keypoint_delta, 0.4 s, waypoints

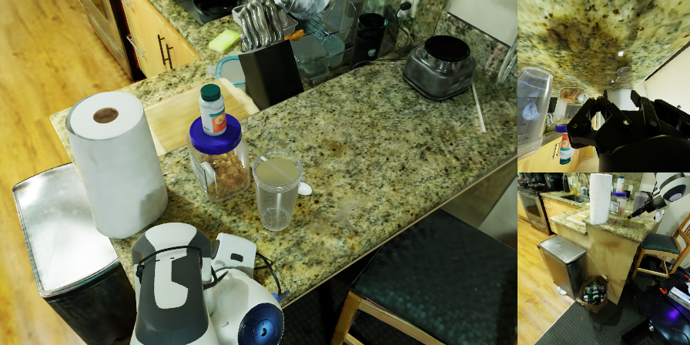R -138 750 398, -42 65 63, -84 -1 -55, 57. Camera 824, -1 77 64, 100 1 0

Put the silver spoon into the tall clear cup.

R496510484482492501494492500
